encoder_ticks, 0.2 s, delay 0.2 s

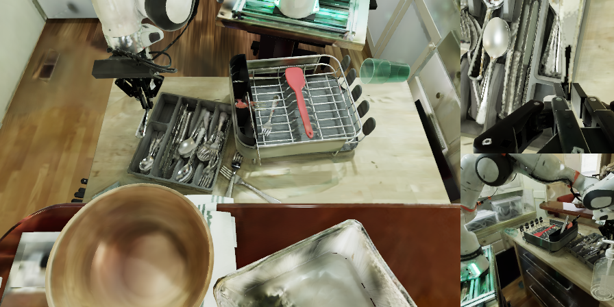R joints -31 44 4 -79 13 130 131, 703 -321 143, 23 12 -96, 24 -97 -6, 12. Camera 1134 62 818, -45 -14 -88, -29 96 -1
1698,2545,2097,1150,2193,3530,3534,12

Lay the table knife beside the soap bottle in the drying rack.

1690,2525,2105,1119,2195,3531,3523,0
